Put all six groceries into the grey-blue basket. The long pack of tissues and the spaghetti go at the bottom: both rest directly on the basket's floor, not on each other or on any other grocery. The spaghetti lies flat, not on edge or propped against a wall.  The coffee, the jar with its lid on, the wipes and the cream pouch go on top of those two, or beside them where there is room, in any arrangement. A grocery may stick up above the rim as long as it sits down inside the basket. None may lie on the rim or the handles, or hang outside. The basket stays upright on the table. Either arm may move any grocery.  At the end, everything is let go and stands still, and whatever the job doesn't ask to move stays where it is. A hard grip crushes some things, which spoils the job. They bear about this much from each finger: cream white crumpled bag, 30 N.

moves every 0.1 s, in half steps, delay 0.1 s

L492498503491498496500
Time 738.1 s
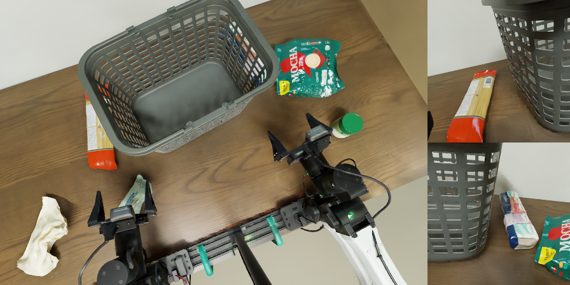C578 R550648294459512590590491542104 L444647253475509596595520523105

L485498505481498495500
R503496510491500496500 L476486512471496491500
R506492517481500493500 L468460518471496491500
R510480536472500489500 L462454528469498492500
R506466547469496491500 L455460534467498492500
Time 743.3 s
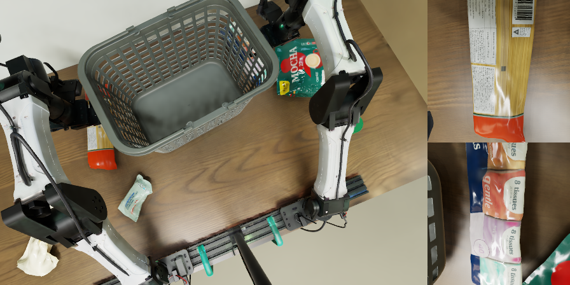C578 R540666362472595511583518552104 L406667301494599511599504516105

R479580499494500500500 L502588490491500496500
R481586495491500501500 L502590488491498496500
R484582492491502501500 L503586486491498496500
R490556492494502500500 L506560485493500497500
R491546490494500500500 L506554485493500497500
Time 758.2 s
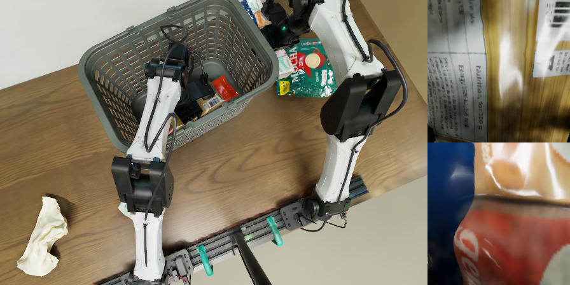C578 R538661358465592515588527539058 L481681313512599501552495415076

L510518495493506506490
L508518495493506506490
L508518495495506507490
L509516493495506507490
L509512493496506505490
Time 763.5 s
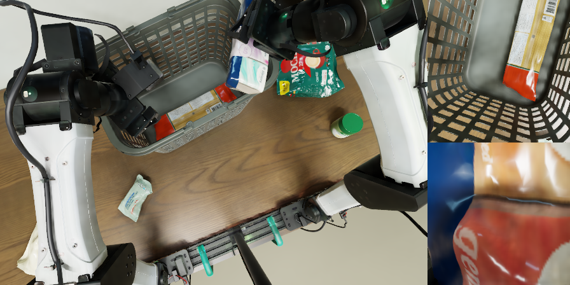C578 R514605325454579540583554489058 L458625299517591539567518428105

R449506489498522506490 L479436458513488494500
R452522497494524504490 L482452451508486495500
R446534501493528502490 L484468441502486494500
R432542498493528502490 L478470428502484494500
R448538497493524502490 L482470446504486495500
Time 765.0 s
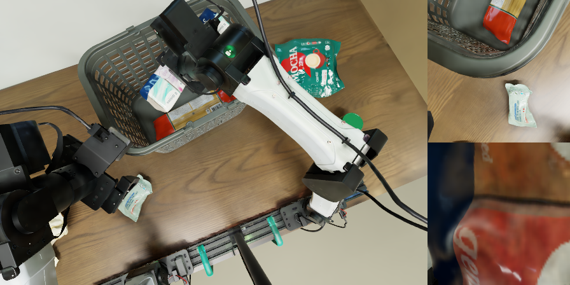C578 R478625321461581543567557453058 L449621262509592538580516443105

R481590521491532496490 L477554447486492508500
R488578515491526495490 L479538460491492507500
R492582514490524492490 L480540463491494507500
R493584519491526495490 L478550462491492507500
R490592522491528495490 L479560454486492508500
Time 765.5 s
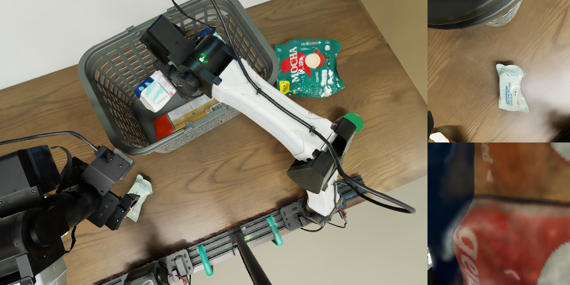C578 R473639324467585542560553440058 L447631252506595530582513444105

R496580516492524493490 L482544463491494507500
R498582512493522491490 L482546468489494507500
R494580515495522492490 L480556469488492508500
R491586518495522492490 L480570463483492506500
R494570517497520492490 L481552471486492508500
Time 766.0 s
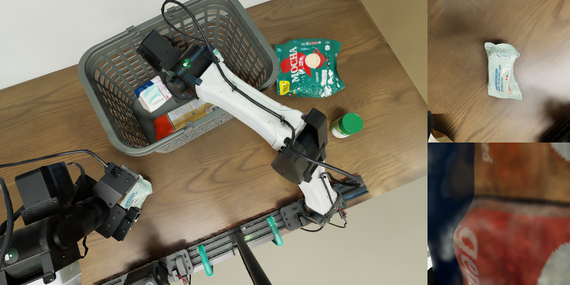C578 R471656327475589538553546428058 L445644244503598521584509446105

R491562518498518493490 L483554483486492508500
R491550518502516494490 L485556494486492508500
R492548516502514494490 L489560494483492506500
R495550513501514492490 L491556496483492504500
R496534511502510494490 L492540499488492504500
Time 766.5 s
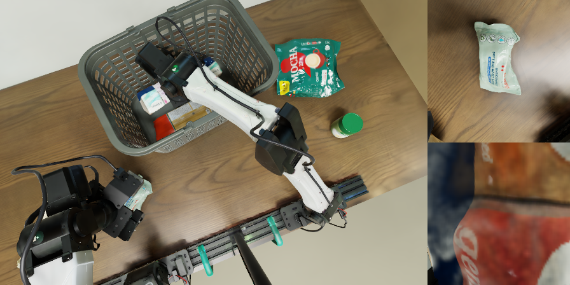C578 R468671329481592534548539421058 L443657241499599511585507447105

R499524508504508495490 L494532504490492505500
R502518507505508493490 L496528509492492503500
R502518507505506493490 L496528509490492503500
R502522505505506493490 L497526507490492503500
R505522504504506491490 L496524509492494503500
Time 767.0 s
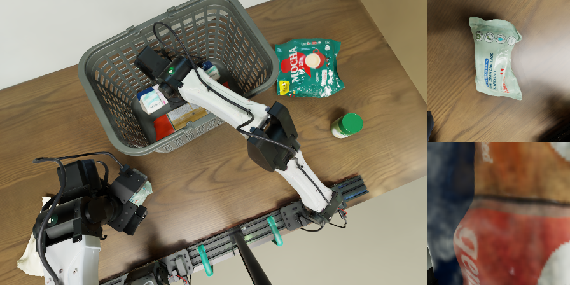C578 R467676330483593533546537419058 L443662242497600506585506448105

R505520504504506491490 L495524507493494502500
R504520506505506491490 L495524507493494502500
R505518504505506493490 L497522507493494502500
R505512504505504493490 L498516506495494502500
R505508504505504493490 L497510503495494502500
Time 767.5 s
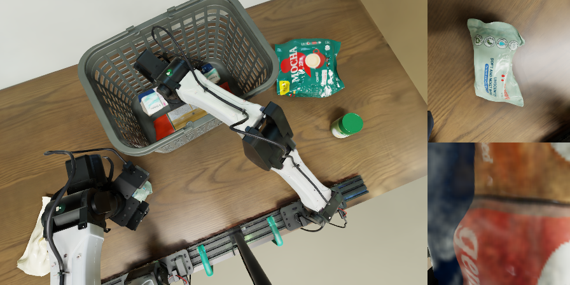C578 R467678330485593533545536418058 L443665243497600504586505449105

R505508504505504493490 L496508500497494503500
R507508503505504493490 L495508502497496501500
R507508503505502493490 L495508502
R507508503505502493490 L497508503
R506508500504502495490 L497506501
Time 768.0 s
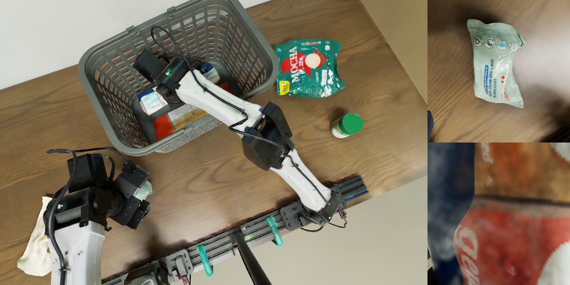C578 R467679330486593534545536418058 L443665243497600503586504449105

R506506500 L498504499
R506506500
R504506500
R503504499
hold
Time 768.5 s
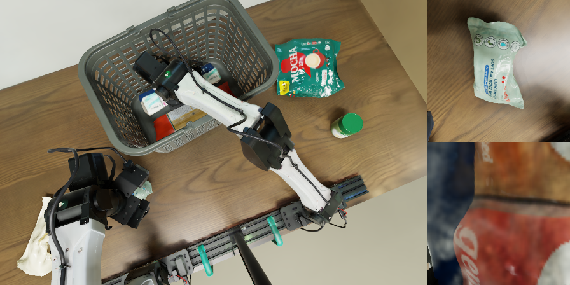C578 R468679331488593535545536419058 L443666243496600503587504450105

hold
hold
hold
hold
R501498498497500501528 L499522502
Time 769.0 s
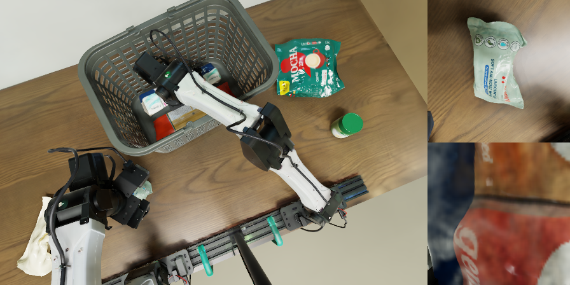C578 R468680331489593535545537419058 L443666243496600502587504450105

R501498498497500501528 L497544503
R501498498499500502522 L498562499
L497568497
R502468494500498504500 L497566497
R505436491503498508500 L498564495
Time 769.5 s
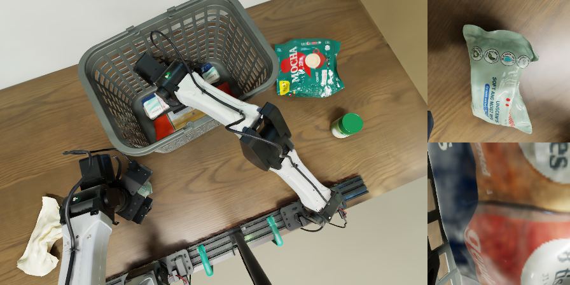C578 R468681331489593535545537419084 L442679245496600504587505450105

R511408489507498511500 L498550495
R513388488508498514500 L497540492
R514382490509498516500 L495532496
R523390490508498514500 L495528496
R531400490507498511500 L495526496
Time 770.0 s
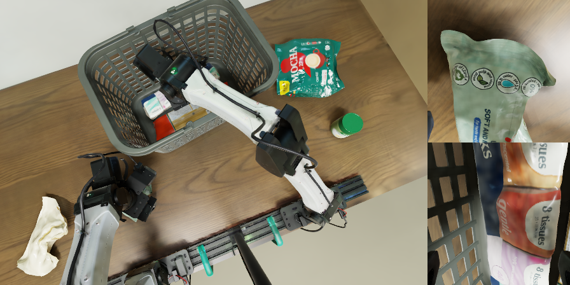C578 R470663328482590539543543421085 L442688245496600503587505450105

R537406493505498508500 L495524496
R531430497504498506500 L495516496
R538432501502498505500 L495514496
R545430500503498503500 L494512498
R551418500 L494516498
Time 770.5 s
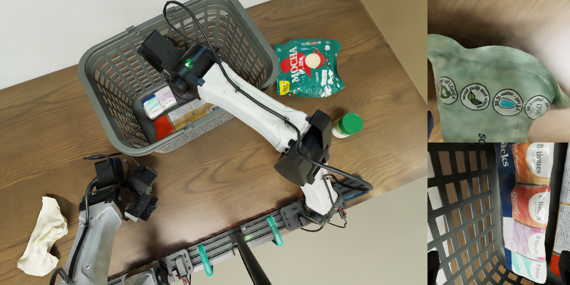C578 R475651327478589541540546421085 L442692245496600503587505450105

R540428502504498506500 L495512496
R539424504506498507500 L495506496
R546422502506498507500 L495500496
R556416500506498507500 L494500498
R544428502506498507500 L494500498
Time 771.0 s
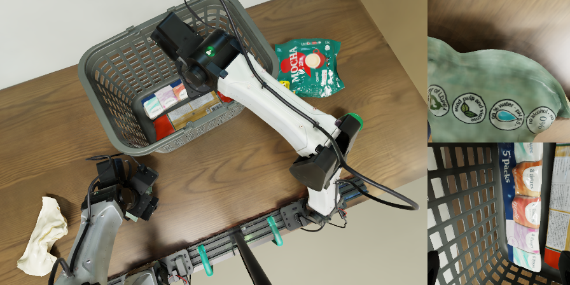C578 R484639326478588542538548421085 L442693245496600502587504450105

R548434499505498504500 L494500498
R553440496501498503500 L496500499
R563430498503500503500 L498500499
R547432501506498507500 L497500501
R548424499508498507500
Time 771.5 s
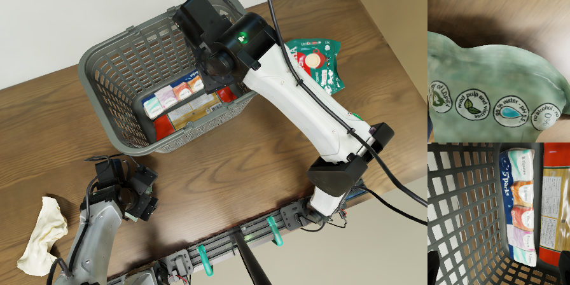C578 R496628326478588543536548420085 L442693244496600502587504450105

R553426494506498507500
R563420496508500507500
R547428501510498508500
R551428496508498507500
R559436492506498507500
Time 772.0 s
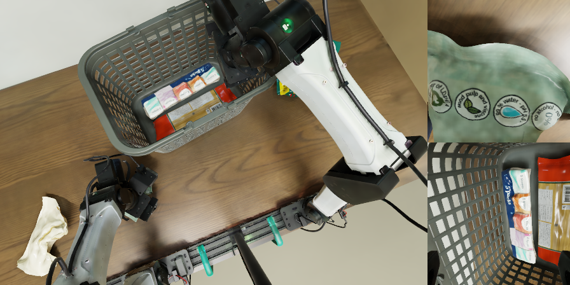C578 R506620325478587544533549420085 L442694244496600502587504450105

R573434493504500506500
R554442493507498505500
R555450491507498505500
R564458488503498503500
R584464487500502500500
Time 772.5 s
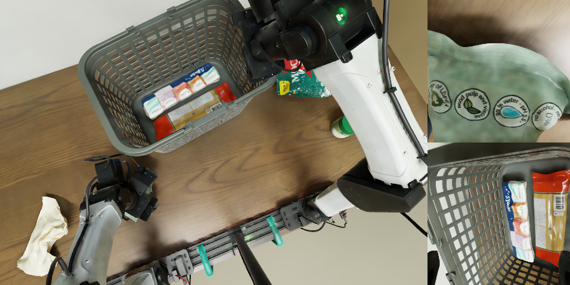C578 R519611324477586545530550419085 L442694244496600502587504450105

R563474487
R559488486498498499500
R568502485494498498500
R585508485493502495500
R561500487
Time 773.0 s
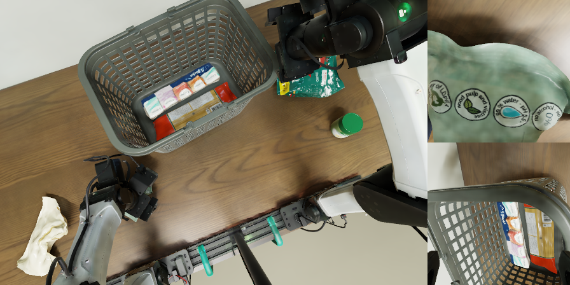C578 R533609322480587544526548416085 L442694244496600502587504450105

R558504483495498496500
R565516482493498497500
R579524483489500494500
R557514485493498495500
R553516484493496495500
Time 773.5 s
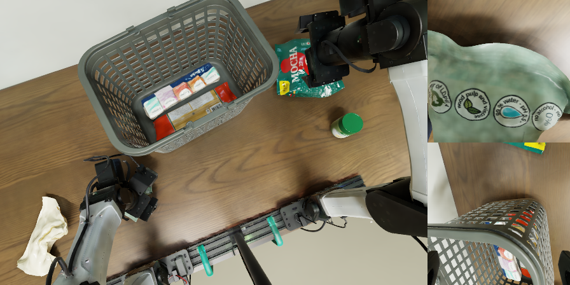C578 R548612320485590541523543413085 L442694244496600502587504450105

R560524482491498496500
R574532479489502494500
R553522484493498495500
R549522482493498497500
R558528481491498496500
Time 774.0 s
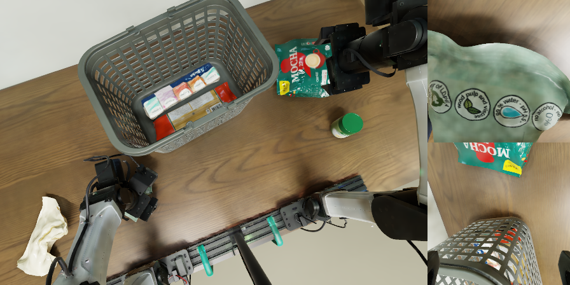C578 R561618318490593535520536409085 L442694244496600502587504450105

R571536477489500496500
R551524483493498495500
R549524484493498495500
R554530482491498495500
R570538479489502494500
